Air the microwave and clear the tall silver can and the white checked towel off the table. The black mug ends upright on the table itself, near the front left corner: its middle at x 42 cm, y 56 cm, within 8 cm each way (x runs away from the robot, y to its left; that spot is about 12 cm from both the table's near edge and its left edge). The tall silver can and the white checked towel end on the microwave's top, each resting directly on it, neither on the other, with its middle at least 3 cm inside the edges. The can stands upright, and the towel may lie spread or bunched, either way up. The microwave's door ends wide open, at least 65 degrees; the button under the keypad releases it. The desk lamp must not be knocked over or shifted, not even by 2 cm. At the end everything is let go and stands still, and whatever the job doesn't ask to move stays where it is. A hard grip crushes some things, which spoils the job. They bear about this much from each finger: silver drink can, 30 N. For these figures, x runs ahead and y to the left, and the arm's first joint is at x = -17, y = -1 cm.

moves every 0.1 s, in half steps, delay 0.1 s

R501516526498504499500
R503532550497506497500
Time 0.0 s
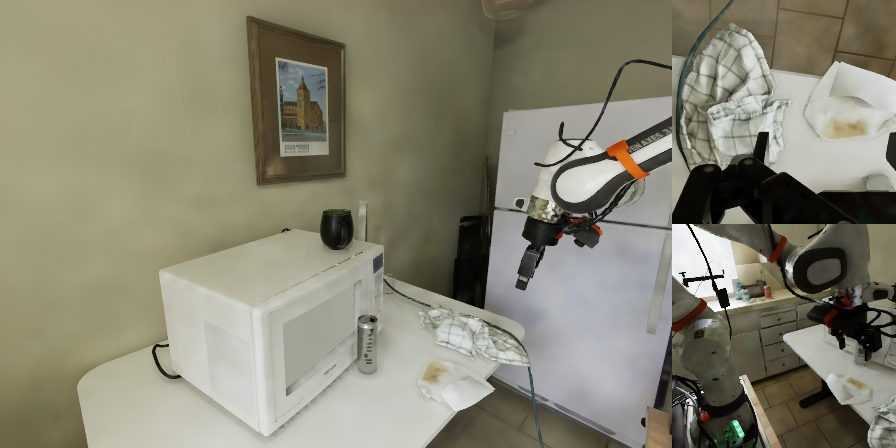C513 R614582439489599512436502423087e673474333

R502546575495510496500
R498540568495508496500
R495544577493508495500
R493546583493508495500
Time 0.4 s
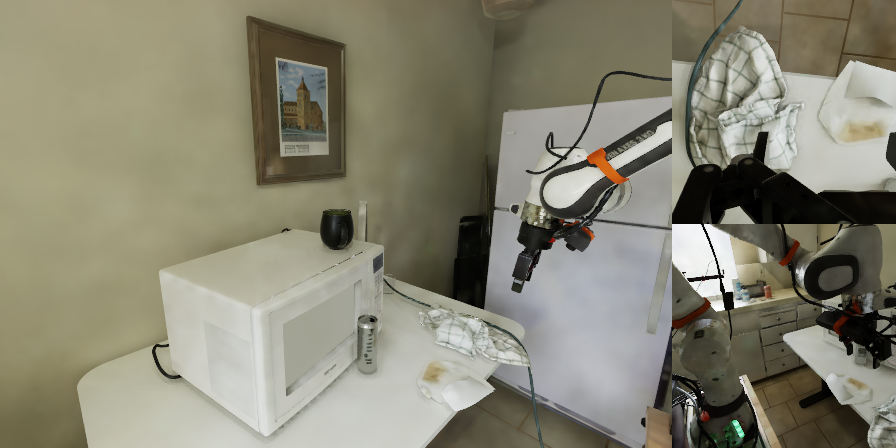C513 R616587444491599511433502426087e668472339

R493550593493508497500
R493540576494506498500
R494542579495506496500
R493544583495506496500
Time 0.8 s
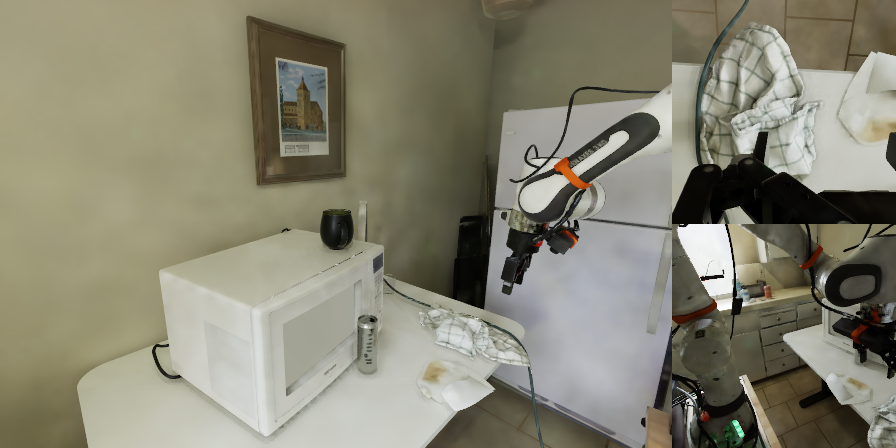C513 R616593454493599508430501429087e659471351

R493548592495508496500
R493538574497506497500
R494544579497506497500
R495550581495506496500
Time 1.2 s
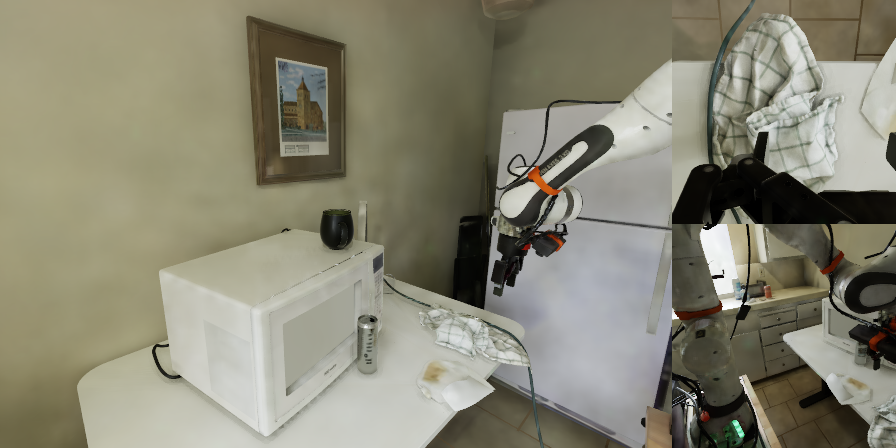C513 R616600464496600505426500433087e649474364

R496554590495508496500
R498544574497504497500
R498554568495504496500
R500564564495504496500
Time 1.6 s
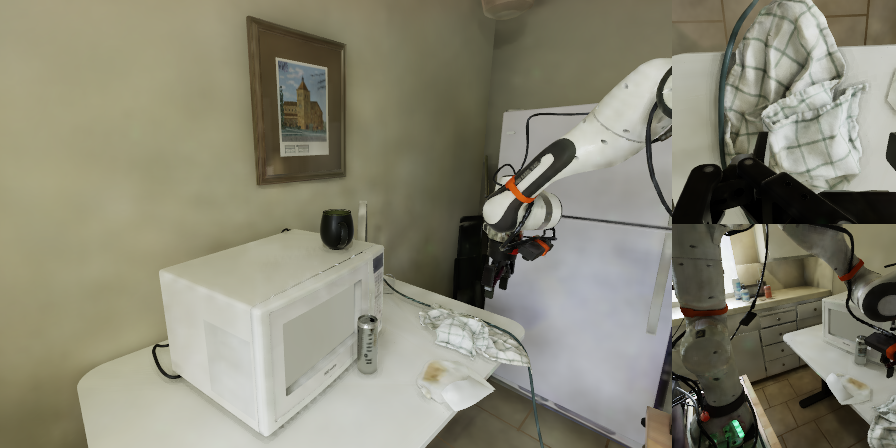C513 R616605473498600503423500436087e642477373

R502568563494504498500
R501558554
R499556542
R496550533497500501500
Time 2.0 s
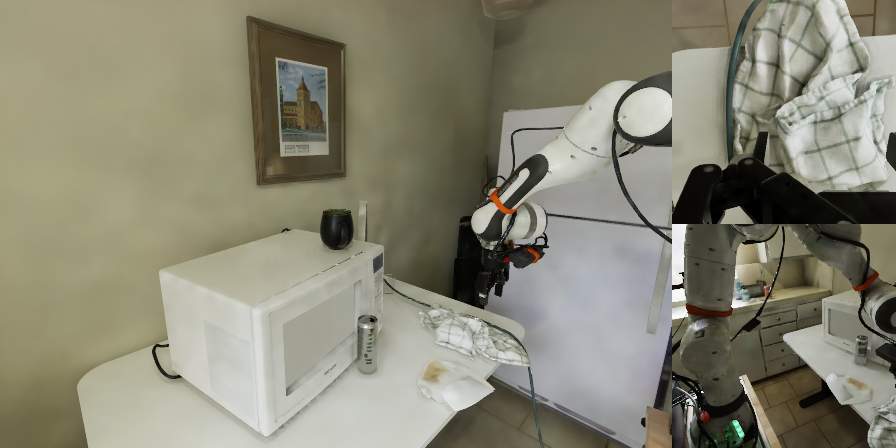C513 R616614480500600501422501438087e635483382

R493546525
R493540523
R494534521
R495528519
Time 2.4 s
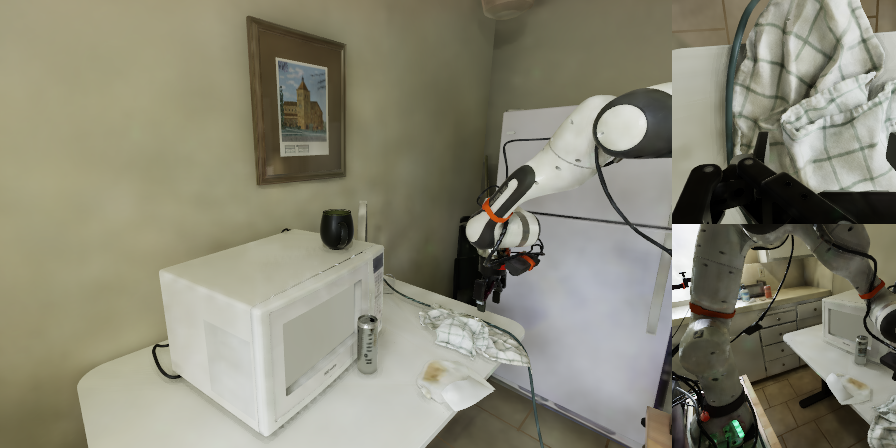C513 R616621482501600499421500439087e631487387

R496524518
R494522515503500503500
R494520515
R494520515
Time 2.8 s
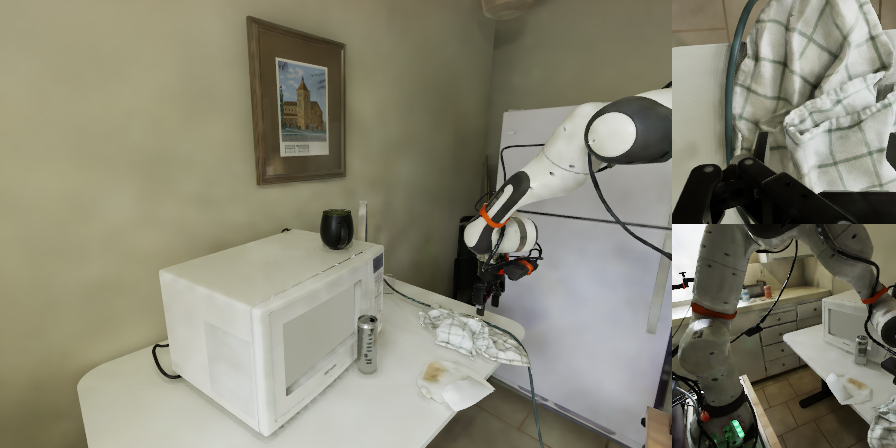C513 R616625483501600499421501439087e630490389

R495514513
R495510513
R496504511
R494502511
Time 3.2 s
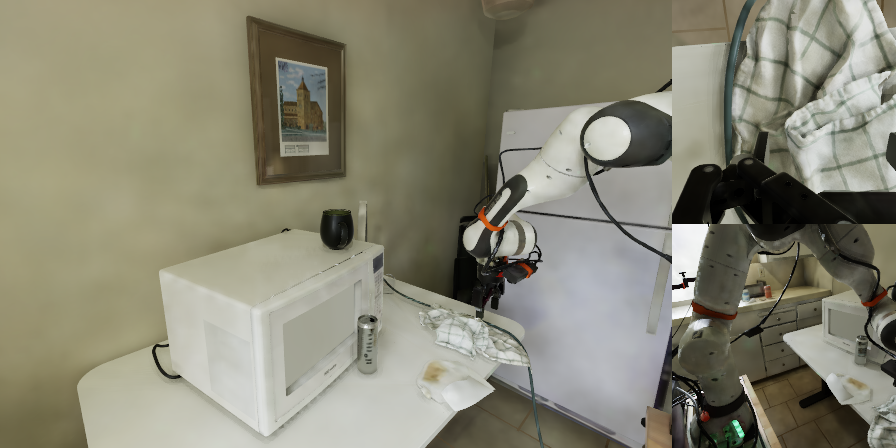C513 R616627484502600499421501439087e629491391

R494500511
R495500509
R497502507
R498502506
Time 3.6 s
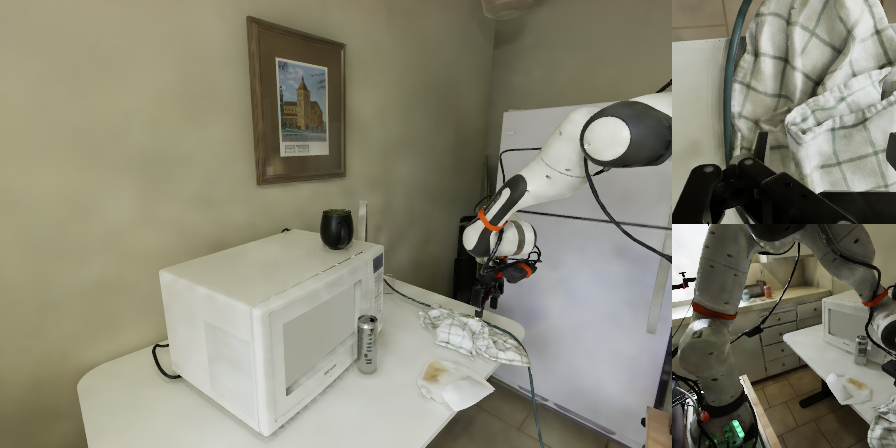C513 R616627484501600500421500439087e629491391

hold
hold
hold
hold
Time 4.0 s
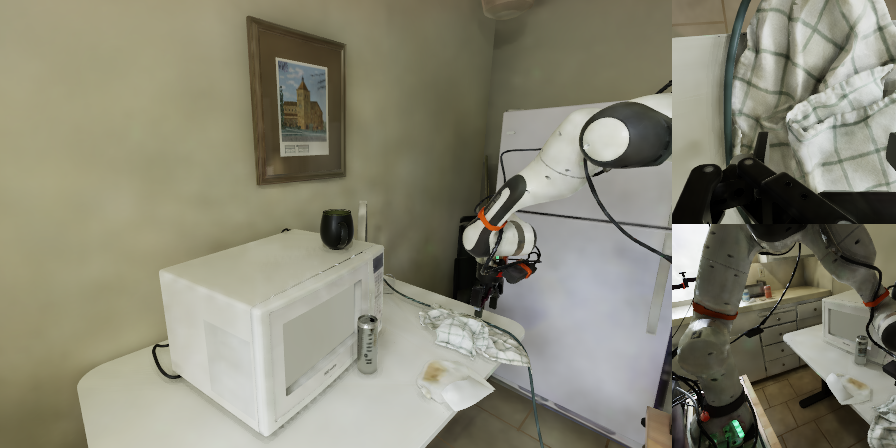C513 R616628485500600500421500439087e629491391

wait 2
R501522498
R501544498
R501566498
R503578499
R502578501
R500568504
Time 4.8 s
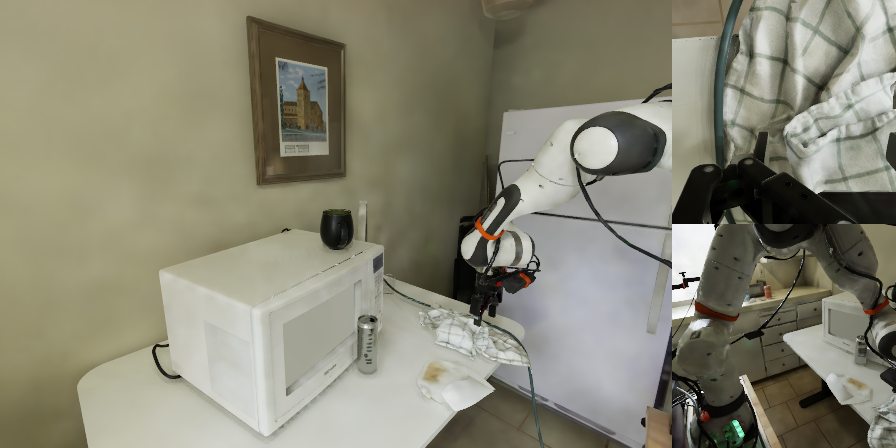C513 R616636485500600500421500439087e627495395

R500554506
R499534508
R498524506
R499522504
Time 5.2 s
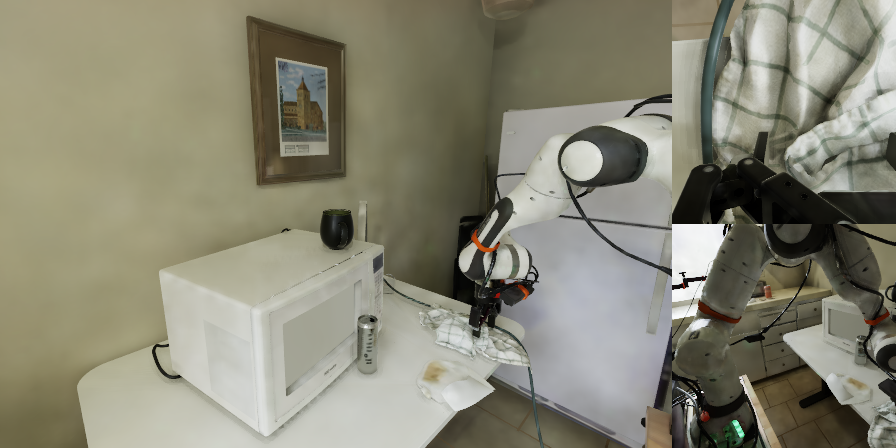C513 R616644485500600500421500439088e626500399

R501526503
R501532503
R502536501
R503538499
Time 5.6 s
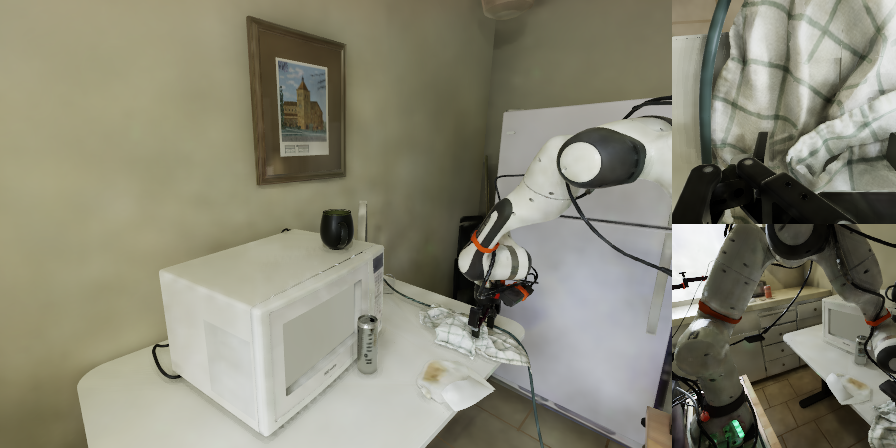C513 R615645485499600500421500439088e626500399

R503542499
R503538497
R503536497
R504534495
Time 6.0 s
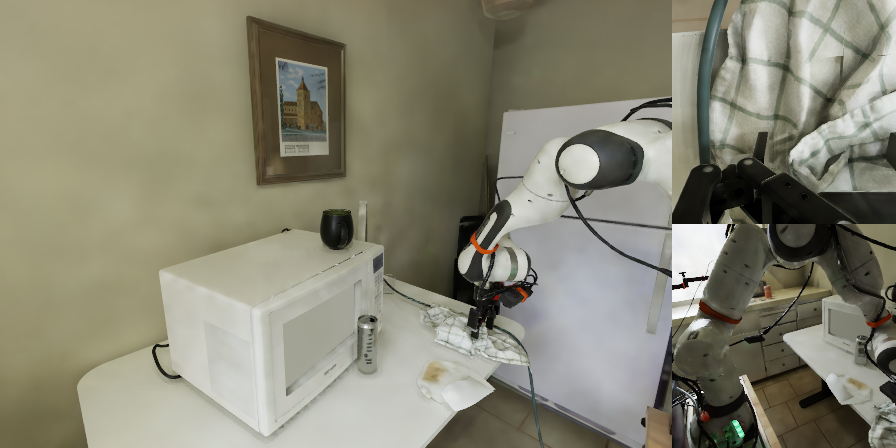C513 R615646486499600501421499439088e626501400

R504534495
R504534495
R504534495
R504534495
R504534495
R504534495499500497460
R504532495497500497460
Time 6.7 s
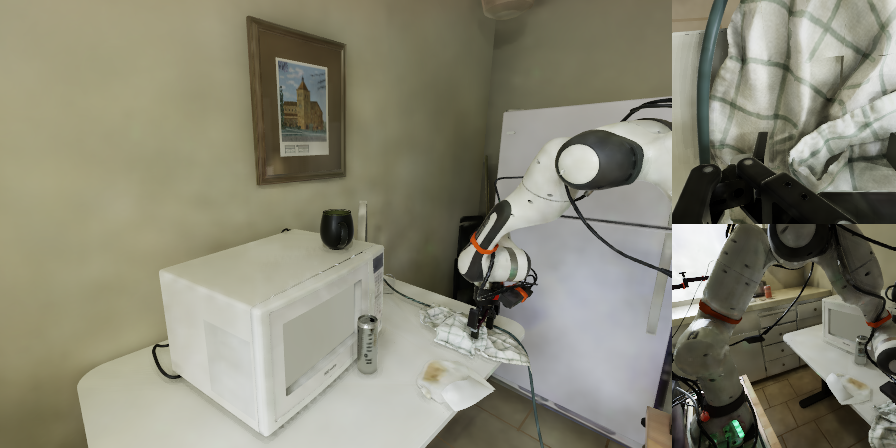C513 R615646486498600501421499439088e626501400

R507534494497500497460
R512542490496500494460
R513550482494500493460e487526517
R515562471492500493460
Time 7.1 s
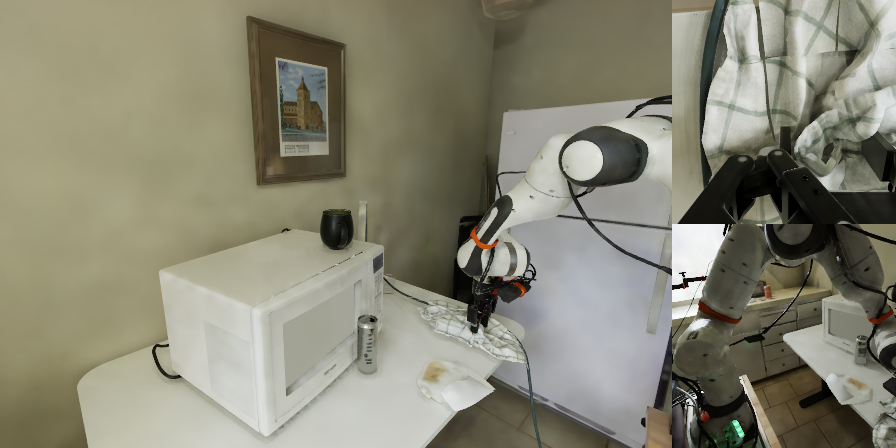C513 R614642489497600503421500439058e627500399

R515568459490500492460e482534521
R513564460490500492460
R513562460490500492460
R513562460490500492490
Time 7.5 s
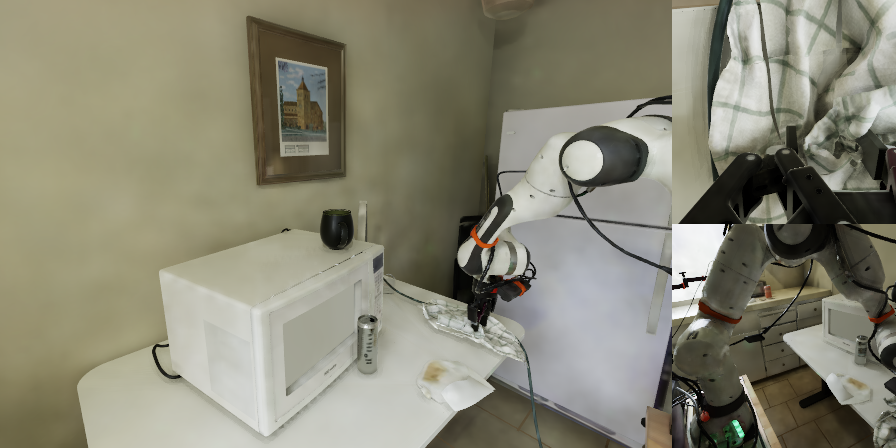C513 R614641490497600504421500439050e627499399

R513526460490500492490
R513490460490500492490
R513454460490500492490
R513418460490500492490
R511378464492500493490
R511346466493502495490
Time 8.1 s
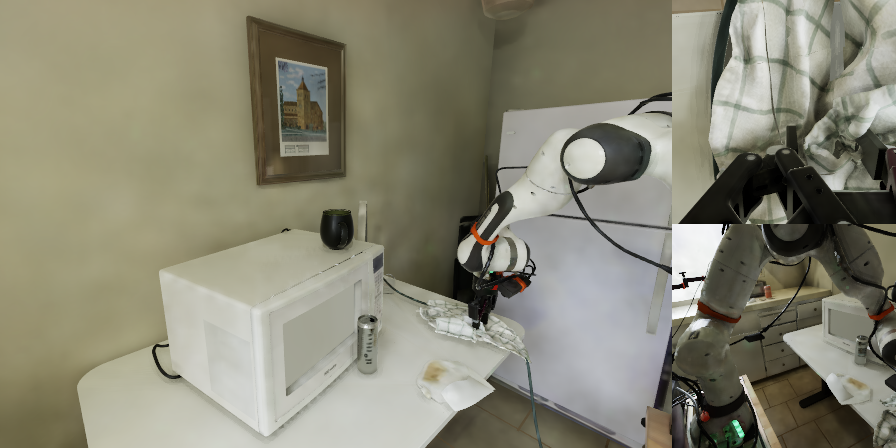C513 R614637489498600502422500438050e627497397

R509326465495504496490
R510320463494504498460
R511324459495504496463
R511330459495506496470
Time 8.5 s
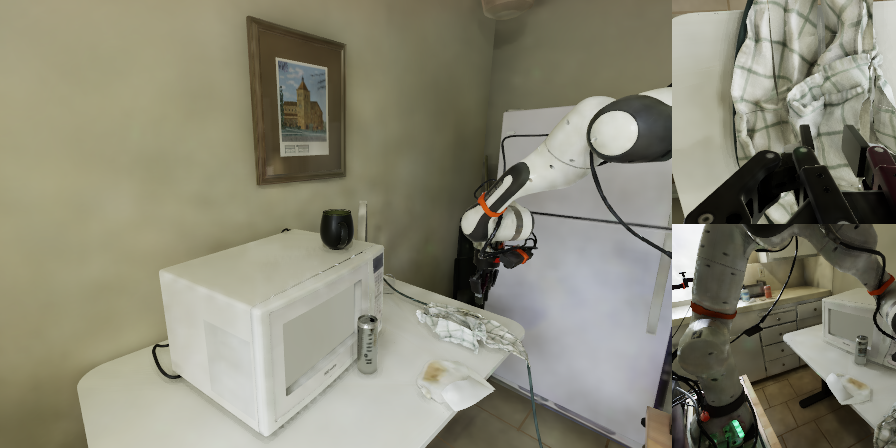C513 R614615490498600502422500437025e632488388

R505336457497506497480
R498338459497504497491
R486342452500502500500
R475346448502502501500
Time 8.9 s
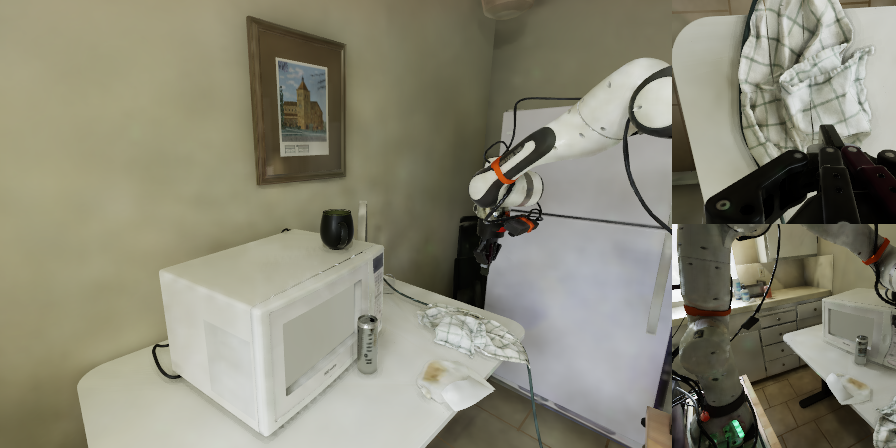C513 R613591488497600502423499437000e639480377

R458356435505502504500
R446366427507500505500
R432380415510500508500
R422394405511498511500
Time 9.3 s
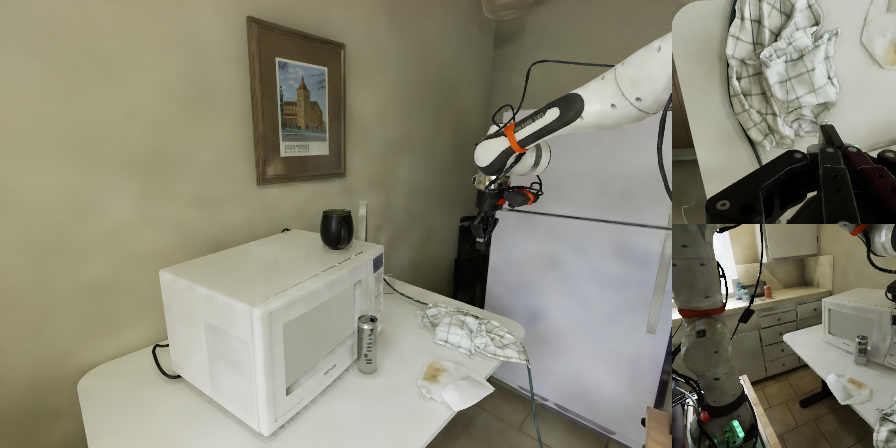C513 R606572484493600506424498435000e645475368

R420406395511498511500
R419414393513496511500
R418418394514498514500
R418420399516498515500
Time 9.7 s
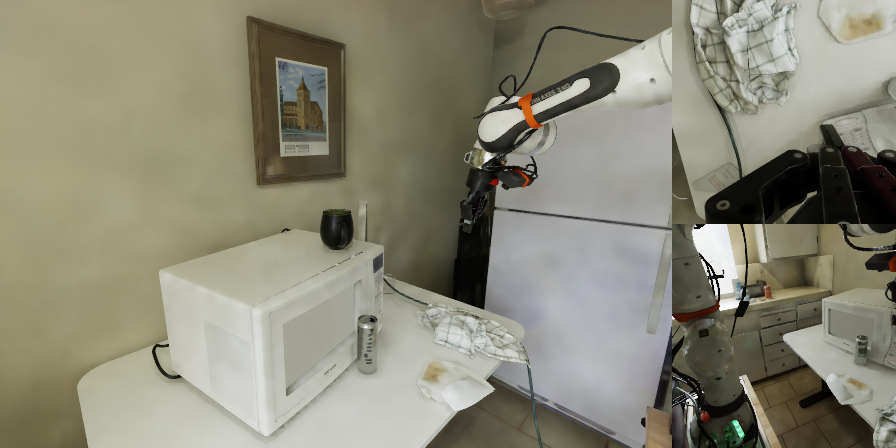C513 R589554472484598513427497432000e652472357

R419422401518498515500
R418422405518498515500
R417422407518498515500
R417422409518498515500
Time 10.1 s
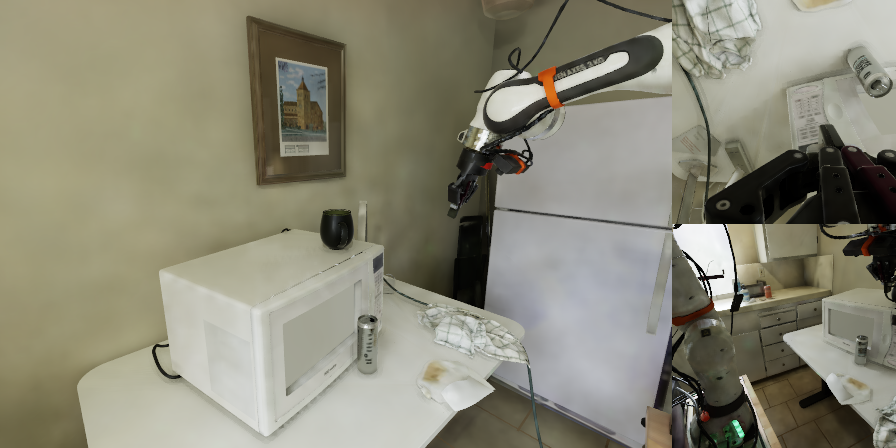C513 R573540460474595520430496428000e658471348

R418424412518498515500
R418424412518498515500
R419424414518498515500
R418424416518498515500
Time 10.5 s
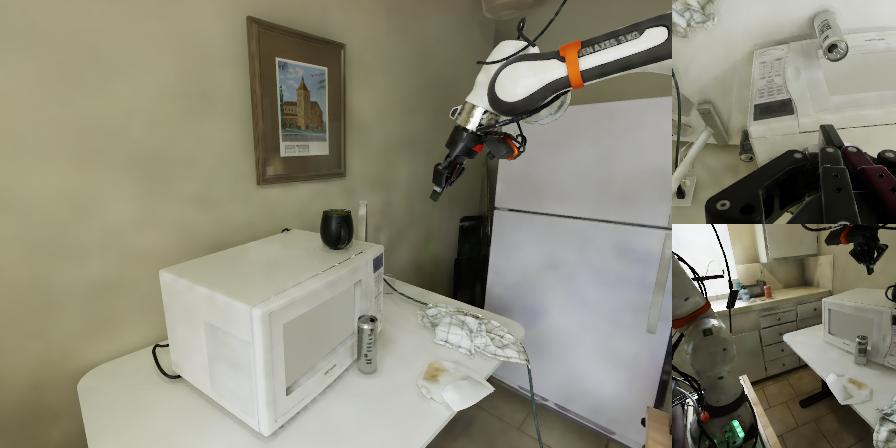C513 R559529449466590526433496425000e662471343

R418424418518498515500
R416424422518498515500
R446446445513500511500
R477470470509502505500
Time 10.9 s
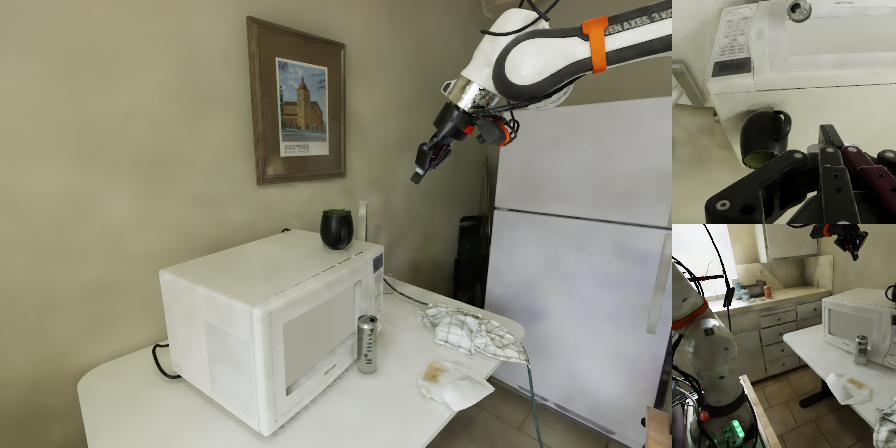C513 R542515436455583533438497422000e664472339

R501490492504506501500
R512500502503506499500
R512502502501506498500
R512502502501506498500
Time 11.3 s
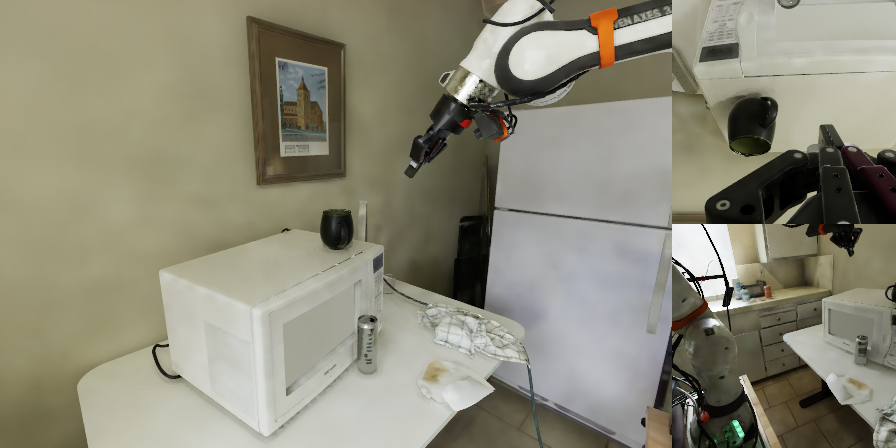C513 R539513433454582534438498421000e664472338

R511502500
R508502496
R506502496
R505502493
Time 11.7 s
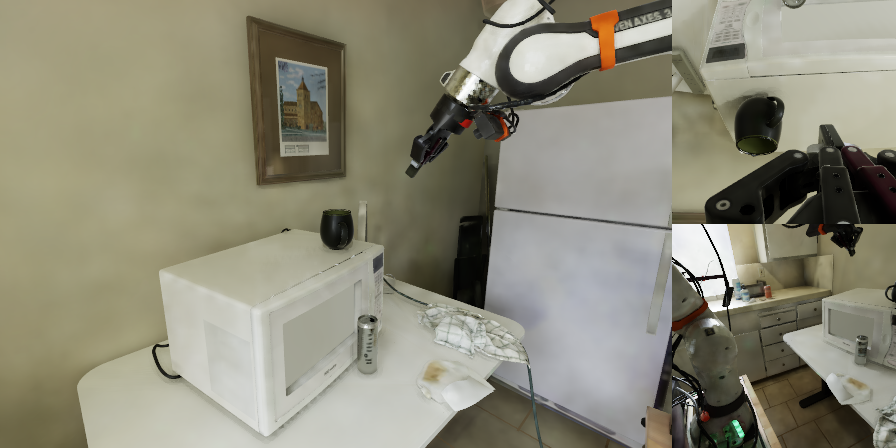C513 R540512434455582536436499423000e664472338

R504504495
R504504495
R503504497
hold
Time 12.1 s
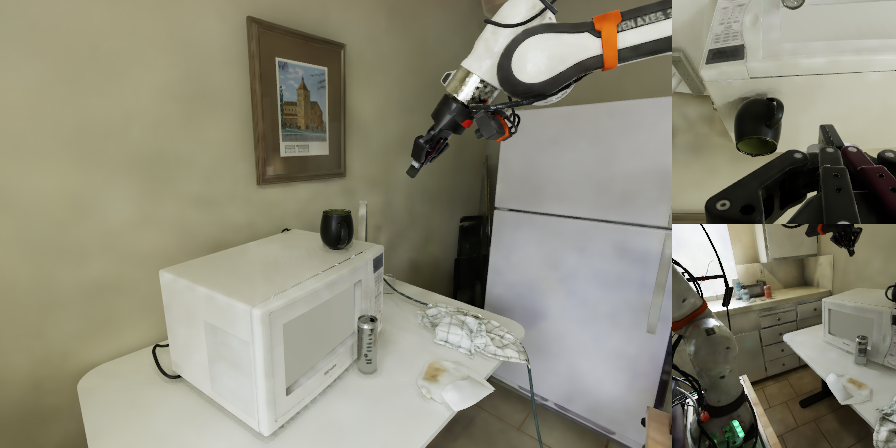C513 R540513434455582536436498423000e665472338

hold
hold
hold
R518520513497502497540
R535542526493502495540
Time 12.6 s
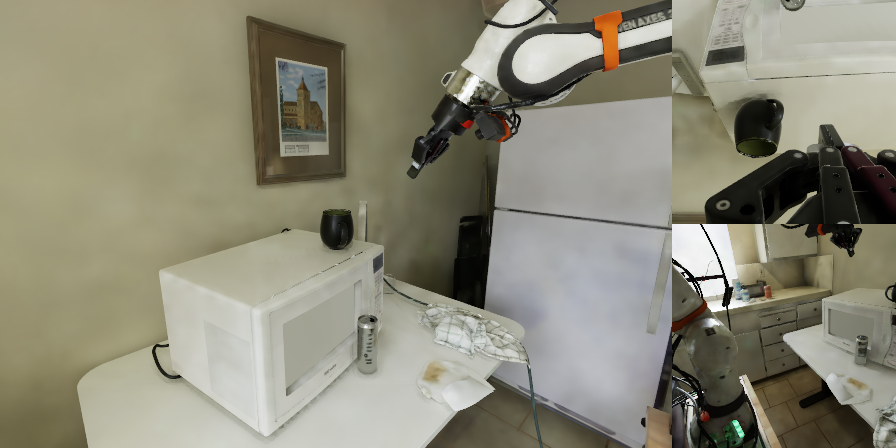C513 R541513433455582536436498423001e665472338

R548560537492504493540
R538550529494502493540
R537552531494500493540
R541554534495498492540
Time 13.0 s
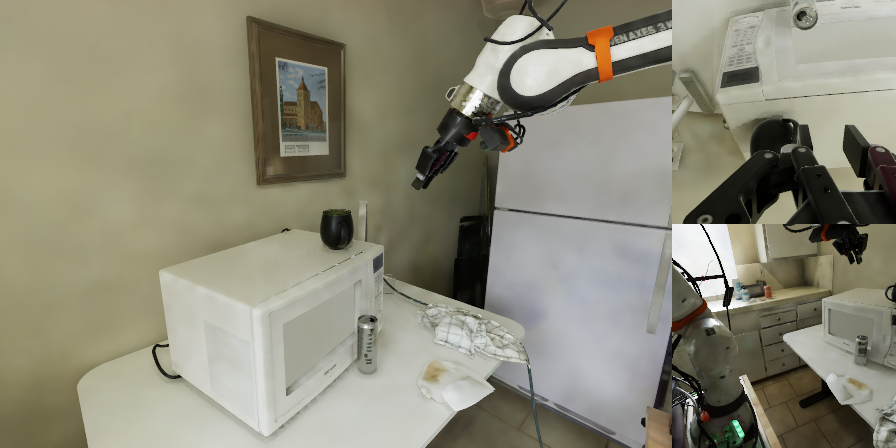C513 R547520438459585534433497425036e665472339

R548562542493498491540
R536550535496498494536
R537552539494498493527
R536556541494500493517
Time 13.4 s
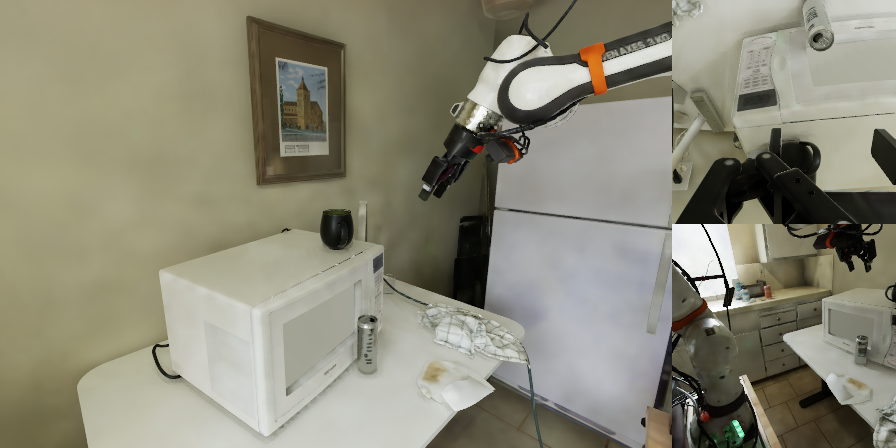C513 R554528442463587531432497427075e666472339

R542564548492500493507
R530550539494500493500
R531552542493498495500
R533556542493498495500
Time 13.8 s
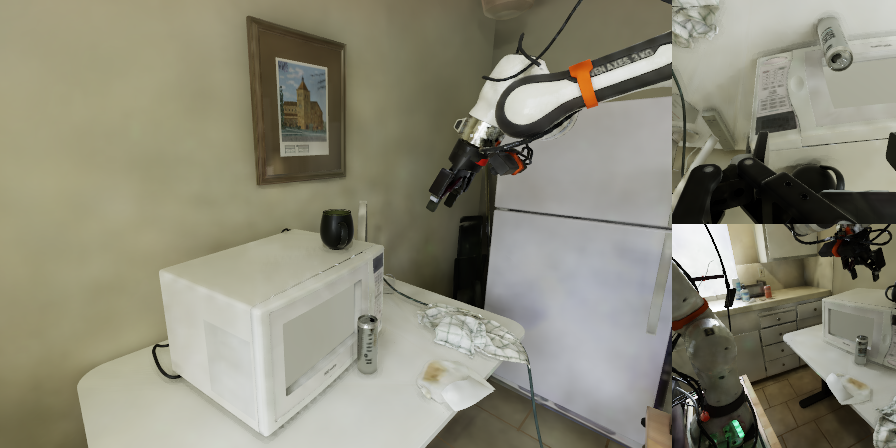C513 R561537446467590529431498428087e665472341

R542564548491500495500
R530550541493500495500
R531552542493500495500
R533554544493500495500
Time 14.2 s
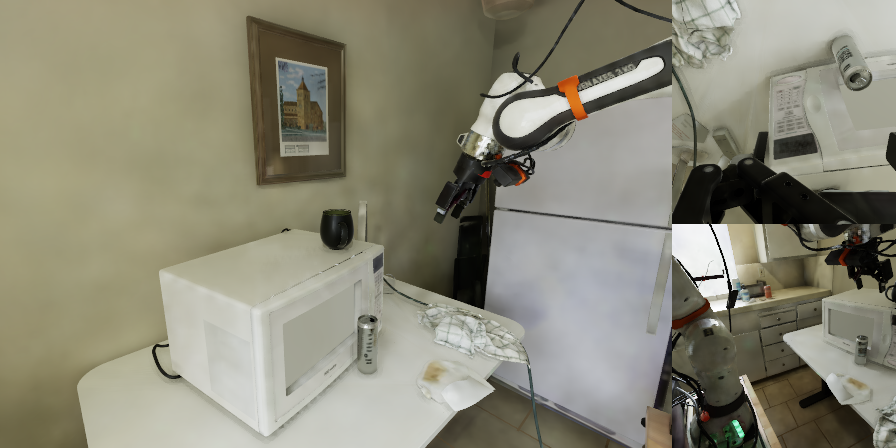C513 R567544451471592526429498429087e663471343

R539564549491500495500
R529550543494500498500
R533552544493500495500
R534554547493500495500
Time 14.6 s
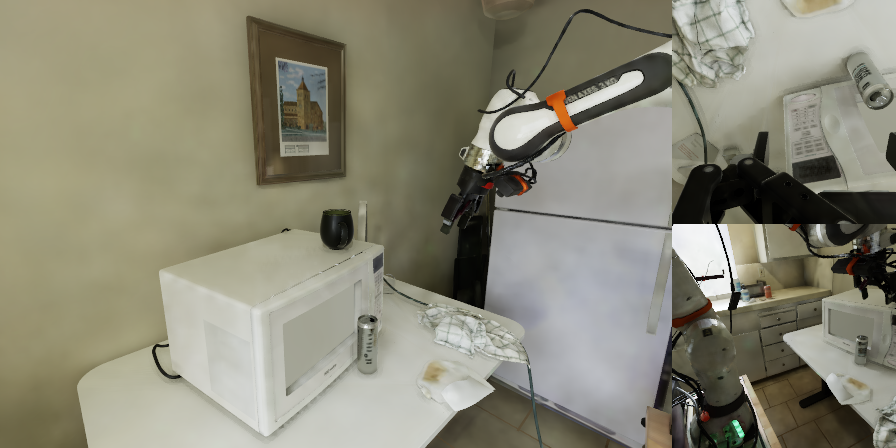C513 R574553455476594523428498431087e661471346

R540562553493500495500
R530550545494500498500
R531552548494500498500
R532554552495500496500
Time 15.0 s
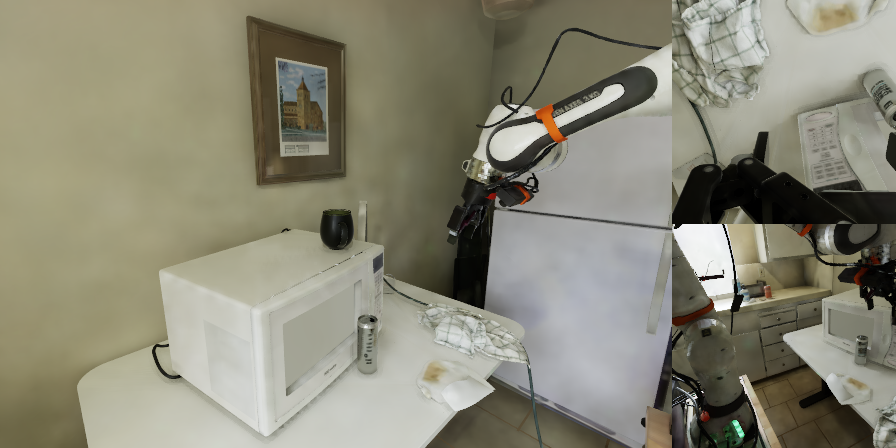C513 R580561460480596519427498432087e658471350

R538562559493500495500
R527548553
R528550557494500498500
R530552562495500496500
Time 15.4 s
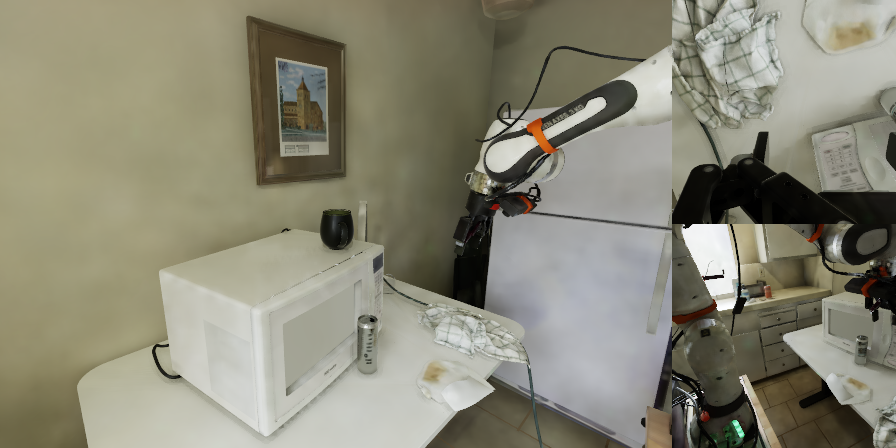C513 R586569463484597515426498433087e655472353

R537560567495502496500
R527548559
R529552560497502497500
R532554563497500497500
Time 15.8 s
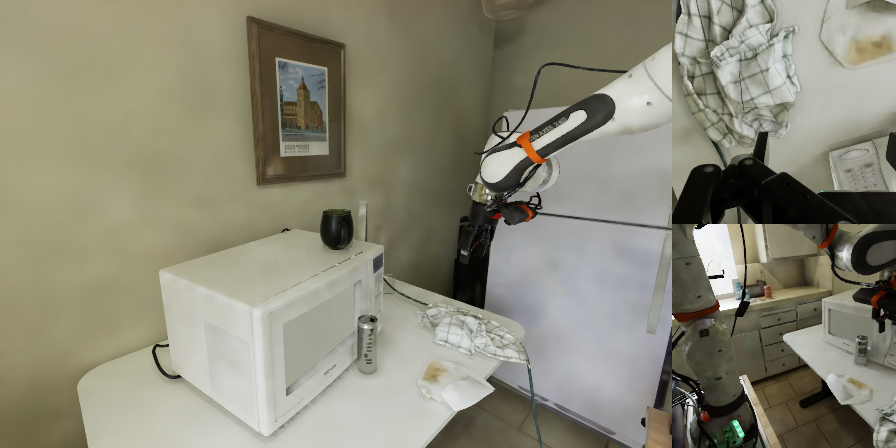C513 R593577467487599512424498434087e651472358

R538562570495502496500
R528550562
R529554564497500497500
R531560565495500496500
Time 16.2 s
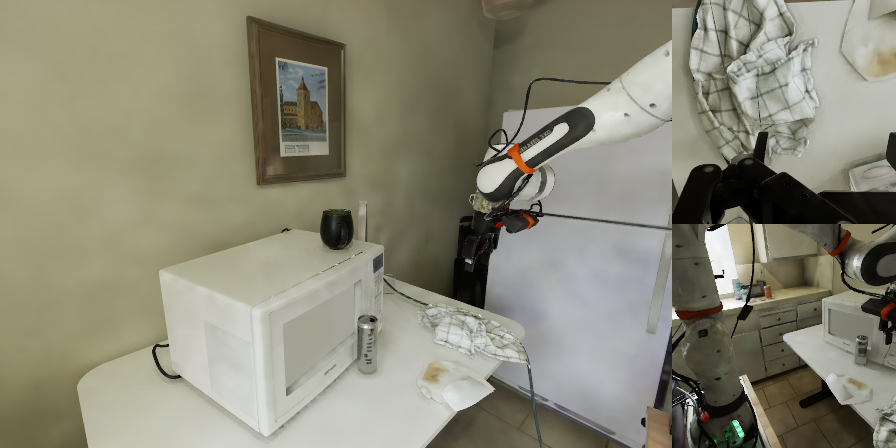C513 R600585473492599508423499436087e646474365

R538568570495502496500
R531554561
R529560560497500497500
R527566559497500497500
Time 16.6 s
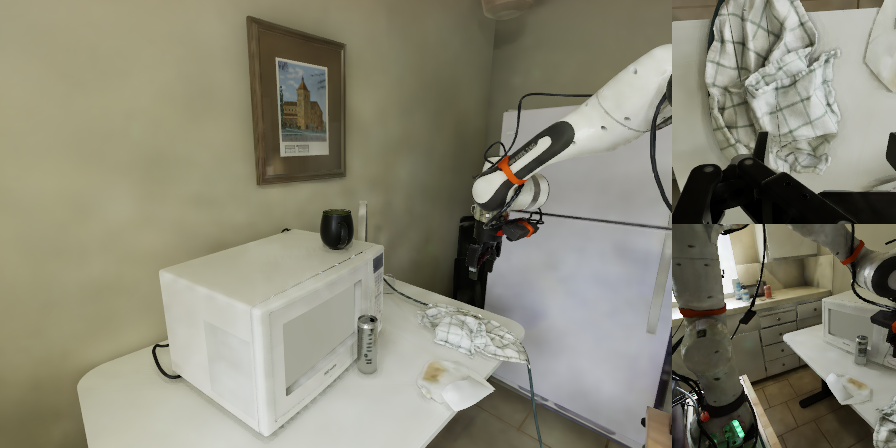C513 R605593477495600505422499437087e642476371

R533578561497500497500
R524564556
R522572555498500499500
R519578552
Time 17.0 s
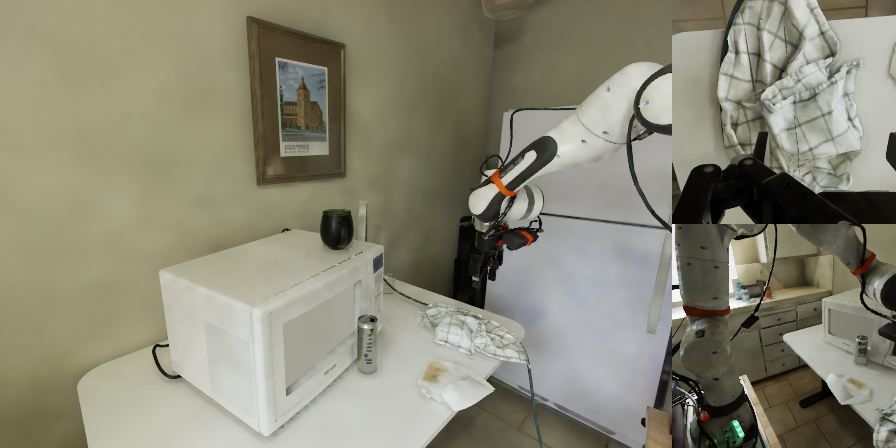C513 R611602481499600502421500439087e637481378

R519584552500500500500
R514574548
R507570543
R500562539
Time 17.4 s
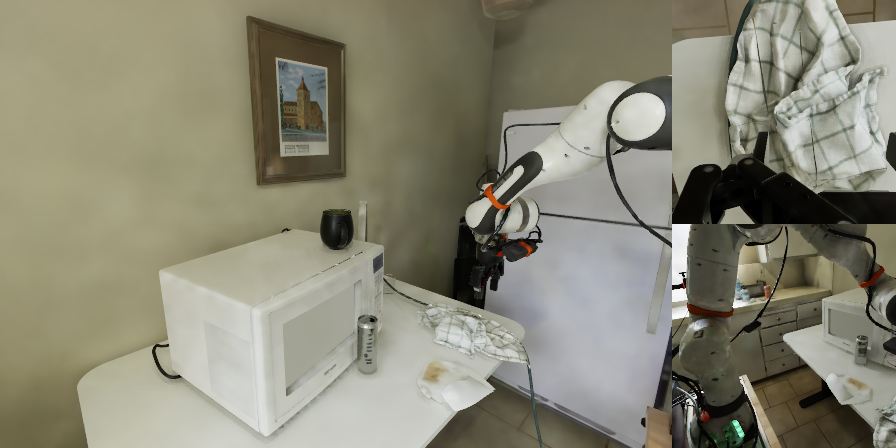C513 R614612484501600500421501439087e633485384

R497556535502498505500
R497550531
R497544531
R497538531502498505500
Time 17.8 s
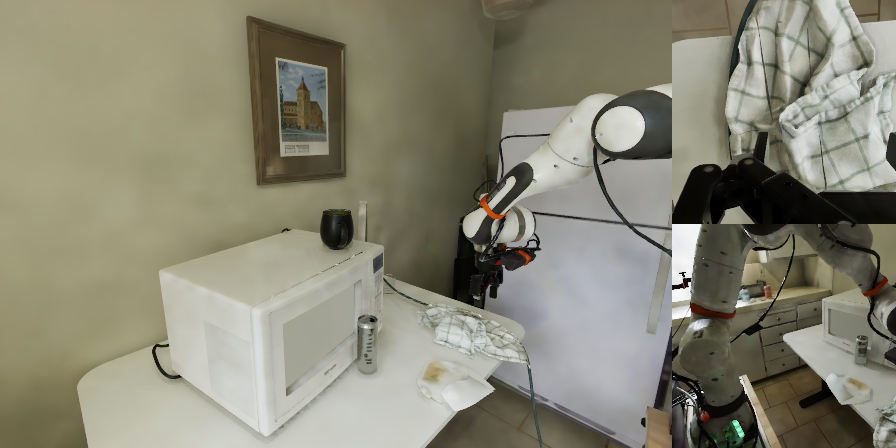C513 R615618485502600499420501439087e631488387

R496534528502498505500
R496534528502498505500
R494534528504498506500
R496534528504498506500
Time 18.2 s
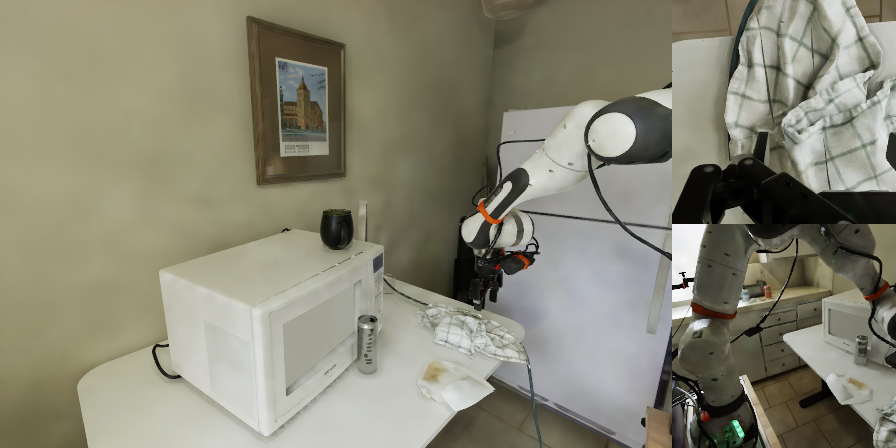C513 R616622486503600498420501439087e630490390

R495528526504498506500
R495522526504498508500
R495516526504498508500
R495512526504498508500
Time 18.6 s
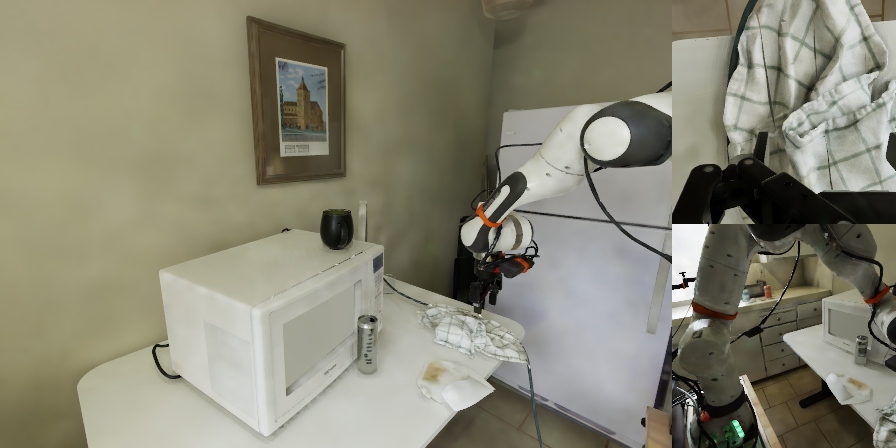C513 R616625486503600499421501439087e629491391

R495512526504498506500
R493512523502498505500
R495512519
R497510514
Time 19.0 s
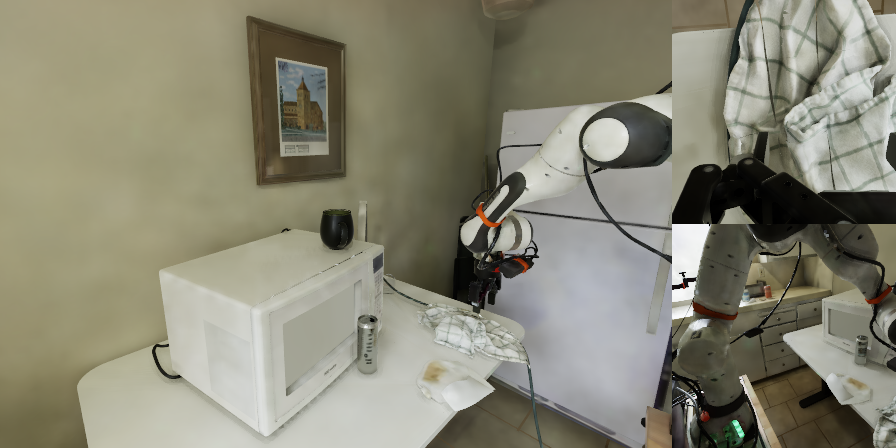C513 R615625488501600499421501439087e629491392

R499506508
R499502504
hold
hold
